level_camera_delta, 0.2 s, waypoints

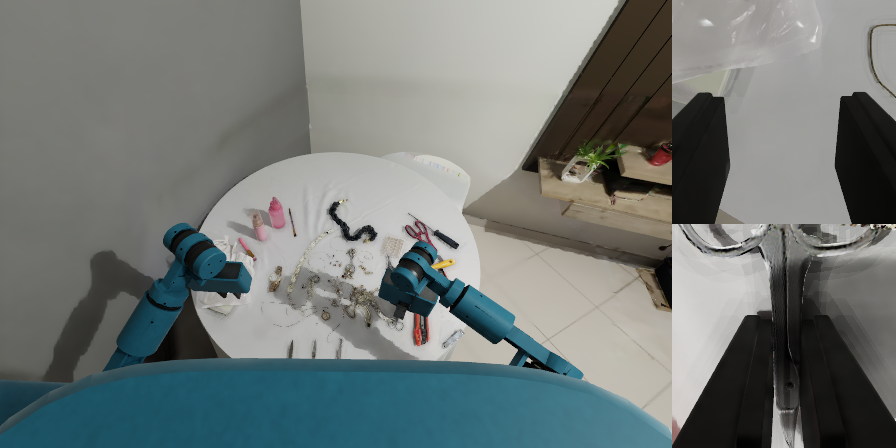R 193 818 357, 0 100 0, -90 0 44, 7. L -276 716 362, 1 99 14, 100 0 -5, 30. Base. Head 0 50. Camera 833, 0 76 65, 100 -1 0

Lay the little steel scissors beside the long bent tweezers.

R511488494500500500494 L500500500500500500499 B500500500 E500499
